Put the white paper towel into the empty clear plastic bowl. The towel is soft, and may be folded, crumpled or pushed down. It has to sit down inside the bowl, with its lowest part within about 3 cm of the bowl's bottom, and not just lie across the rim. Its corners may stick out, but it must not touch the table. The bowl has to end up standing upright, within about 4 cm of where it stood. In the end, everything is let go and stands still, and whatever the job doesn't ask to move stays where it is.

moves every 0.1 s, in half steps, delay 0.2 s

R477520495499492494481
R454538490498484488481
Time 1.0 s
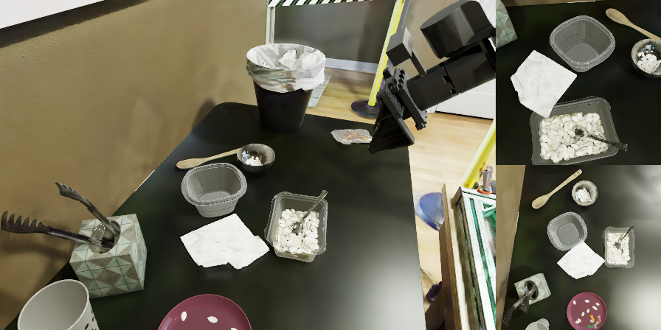C538 R558583372432566530541500591075

R450546491498482486494
R445558481497478480509
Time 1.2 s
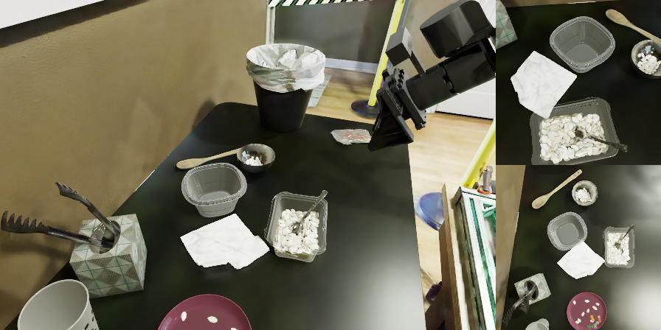C538 R555583372432566530540499592046

R440558478497474480500
R428560477497470480500
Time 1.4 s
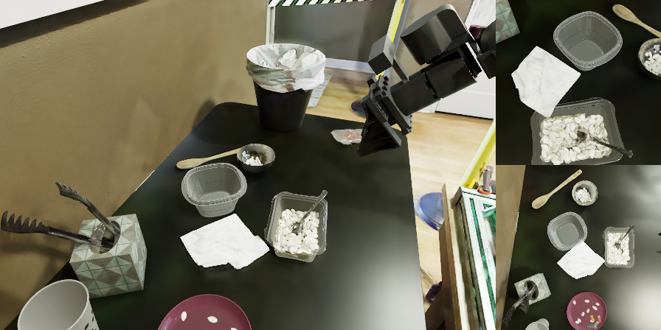C538 R552588372434570526536498593054

R449548483498476486500
R449550481498476486500
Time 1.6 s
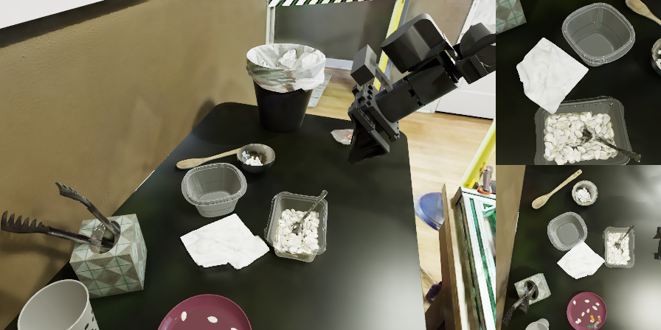C538 R546592370436574522530498596055

R445550479498476484500
R430560475497472480500
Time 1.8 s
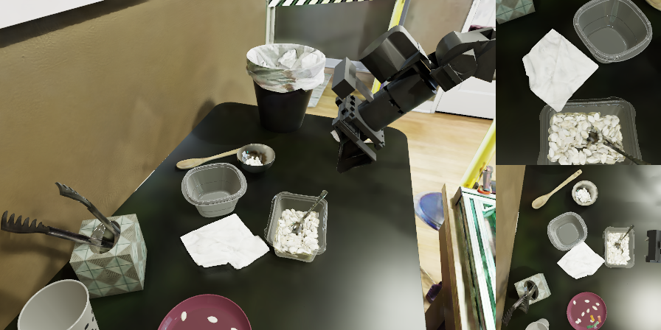C538 R543596370438576518525497597055

R451554478498476482500
R457558478498476482500
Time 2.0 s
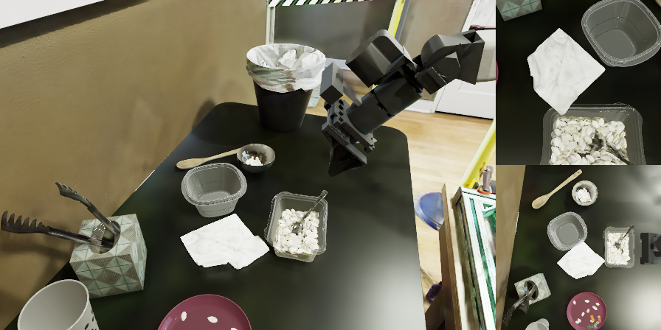C538 R537599369439578515519497598055

R452558476497474480500
R438566474495470478500
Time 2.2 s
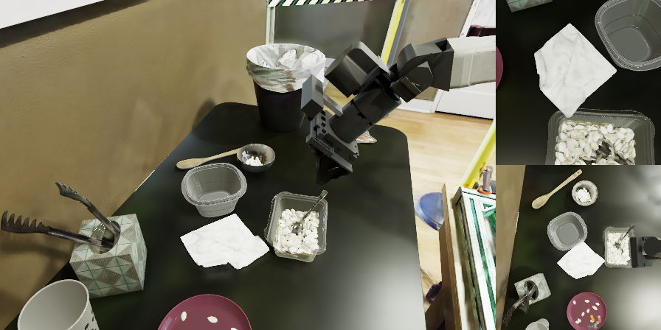C538 R533602368442580511514497599055

R458560475495476480500
R460564475496476482500
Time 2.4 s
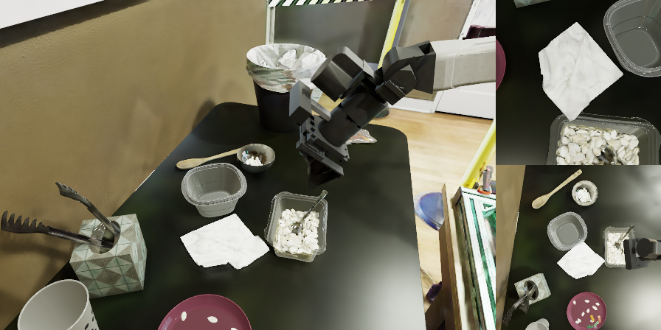C538 R528606367444583507508497600055

R458566475497476480500
R448572477497474480500
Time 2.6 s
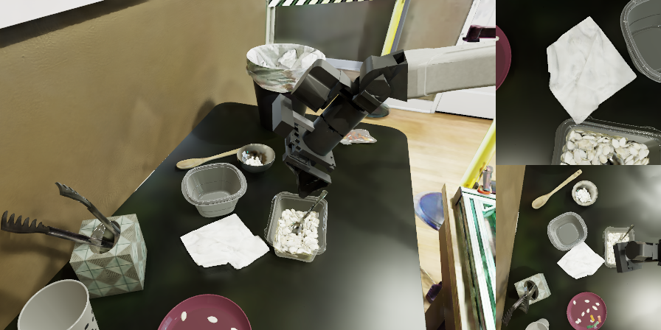C538 R525610366448585504503497600055

R464570475495478480500
R477568479496480482500
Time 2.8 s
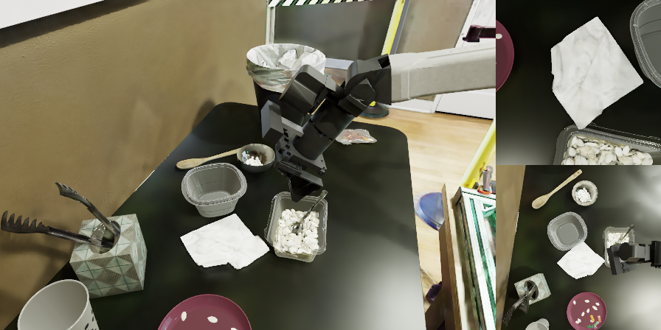C538 R520613366450587501497497600055

R481558482496482486500
R483554482498484488500
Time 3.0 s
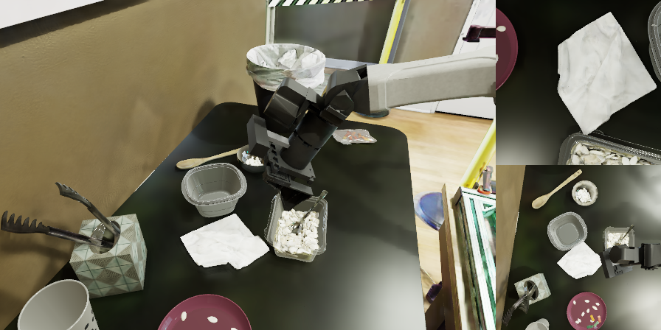C538 R518618365454589498493499600055

R489554479496484486500
R495552480496486486500
